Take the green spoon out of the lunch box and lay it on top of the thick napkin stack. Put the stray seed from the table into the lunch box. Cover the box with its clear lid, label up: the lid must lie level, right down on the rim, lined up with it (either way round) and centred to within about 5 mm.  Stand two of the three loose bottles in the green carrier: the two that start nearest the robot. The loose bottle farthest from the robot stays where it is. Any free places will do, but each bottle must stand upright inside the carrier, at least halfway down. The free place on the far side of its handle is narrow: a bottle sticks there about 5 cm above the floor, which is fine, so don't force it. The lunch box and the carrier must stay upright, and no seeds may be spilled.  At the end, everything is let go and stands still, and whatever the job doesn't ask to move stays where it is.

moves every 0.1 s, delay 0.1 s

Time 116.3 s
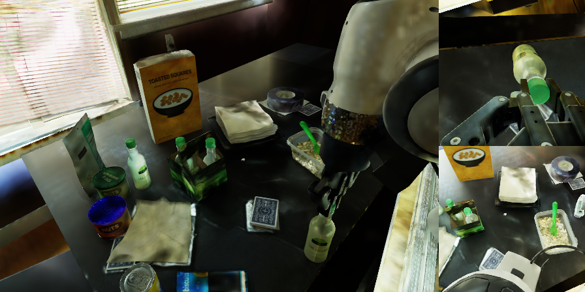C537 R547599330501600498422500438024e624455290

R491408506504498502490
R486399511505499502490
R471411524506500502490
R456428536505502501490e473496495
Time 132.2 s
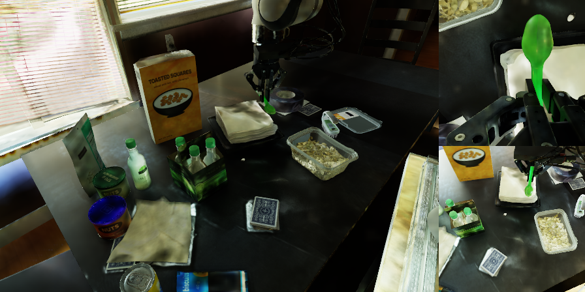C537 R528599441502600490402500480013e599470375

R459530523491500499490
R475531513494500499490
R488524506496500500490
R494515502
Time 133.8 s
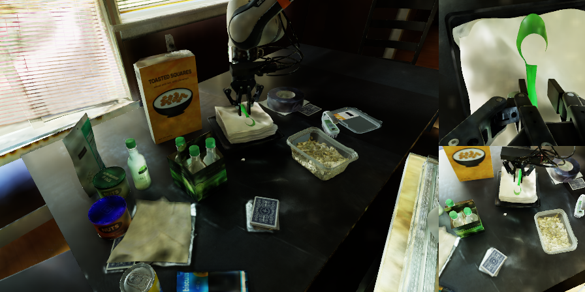C537 R517615447503599483402500480029e590488388

R503495497
R503496497
R503496497
R502498497
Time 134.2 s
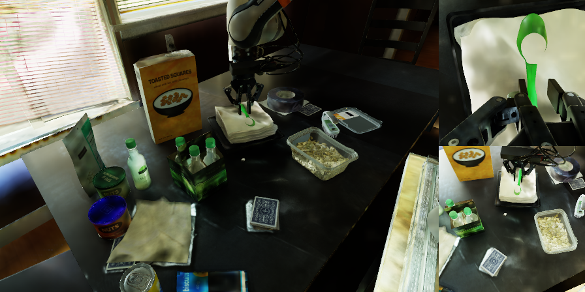C537 R517613447504599483402500480029e590487387

R501499497
R501500497
R501501497
R500501497
R500500498
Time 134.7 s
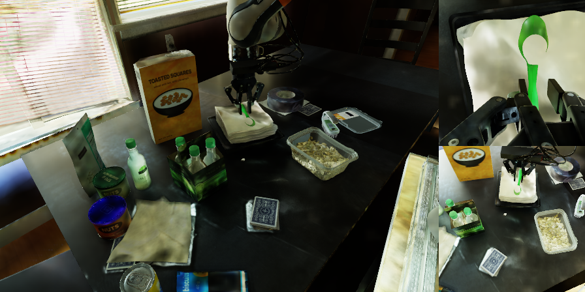C537 R517613447504598483402501480029e590487387

hold
hold
hold
hold
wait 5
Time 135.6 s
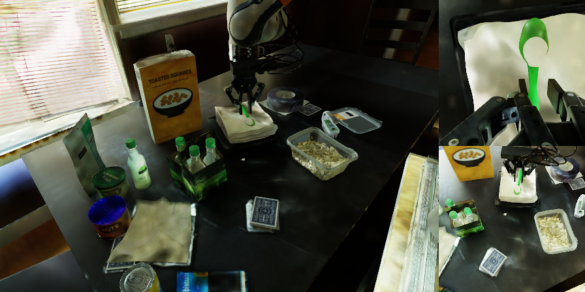C537 R517613446504598482402500480029e591486386

R499489498
R499478495501500501500
R497475472505502501500
R496476449508503501500
R496484426510506500500
R498491410511507500500
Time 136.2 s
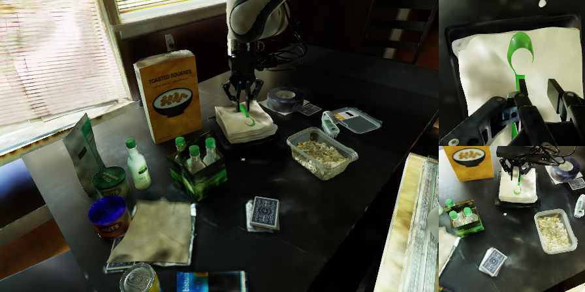C537 R515608440501599486402498480029e592480382

R501508412512508499495
R502523420513508499495
R504539452511506498500
R503551480508504499500e472514501
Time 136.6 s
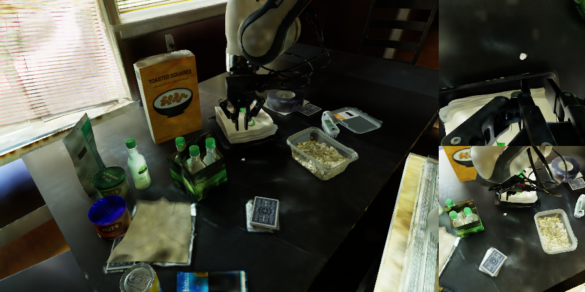C537 R512611414499600494401498486023e590470372

R501552503506503499500
R497551515504502500500
R493544515503502500500
R490537514
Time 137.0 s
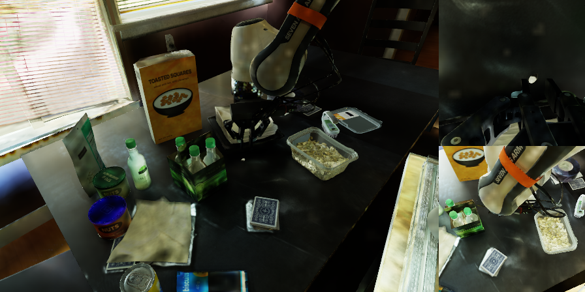C537 R516625409500600498401499489023e585473372

R488526513
R487517511503500499500
R487511511503500499500
R488508510503500499500
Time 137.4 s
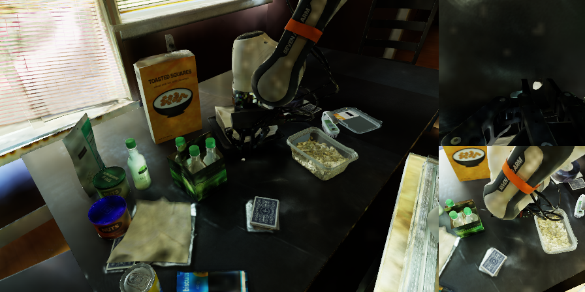C537 R515629410499600497401499489023e583477375

R490507510503500499500
R491508509503501499500
R493508507
R495507505
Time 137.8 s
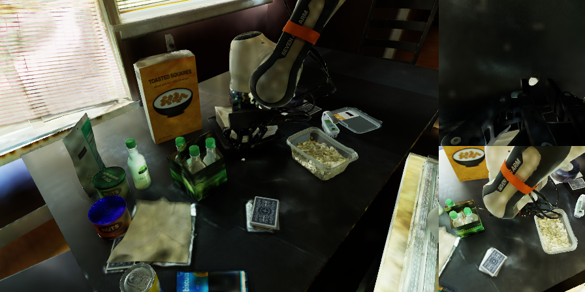C537 R514630411500600499401500489023e582478375

R497504503
R499501502
hold
R502498500
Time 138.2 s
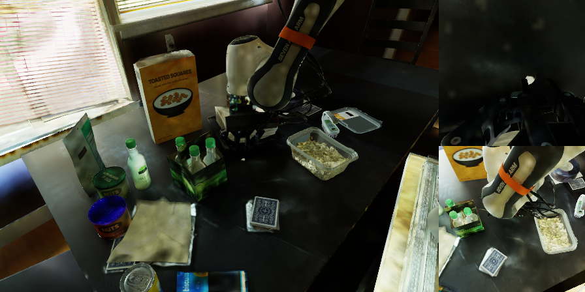C537 R512632412500600500401500490023e580479376

R502498499
R502498499
R502498499
R502498499
R502498499
R502498499
R502498499
R502498499
R502498499
R502498499
R502498499
R502498498
R502498498
R502498499
hold
R501502499
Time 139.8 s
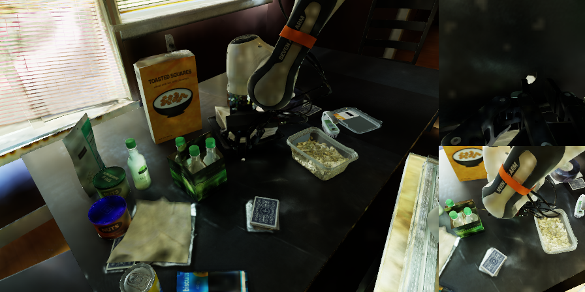C537 R513631412500600500401500489023e580479376

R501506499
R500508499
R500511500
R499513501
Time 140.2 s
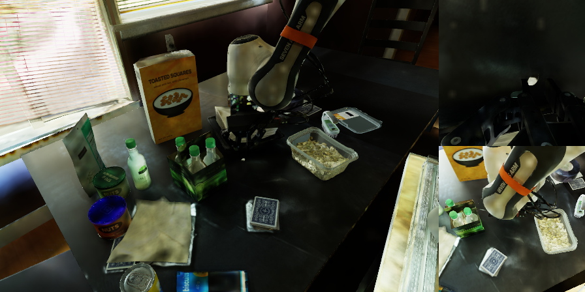C537 R514631412501600500401501489023e580479376

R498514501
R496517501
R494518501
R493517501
